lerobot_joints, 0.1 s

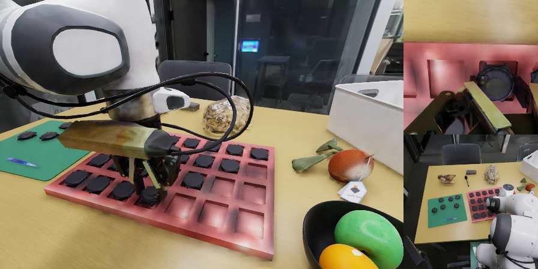R joints -13 -9 -2 -156 -7 147 -19, 378 -109 38, -3 -4 -100, -17 99 -4, 46. Camera 156 -345 330, 78 41 -47, 46 -89 -2
{"j1.pos": -13.3, "j2.pos": -9.2, "j3.pos": -2.2, "j4.pos": -156.2, "j5.pos": -7.2, "j6.pos": 146.7, "j7.pos": -19.2, "grip.pos": 55}

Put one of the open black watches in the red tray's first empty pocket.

{"j1.pos": -13.8, "j2.pos": -8.8, "j3.pos": 1.2, "j4.pos": -154.8, "j5.pos": -16.5, "j6.pos": 143.0, "j7.pos": -8.9, "grip.pos": 7}
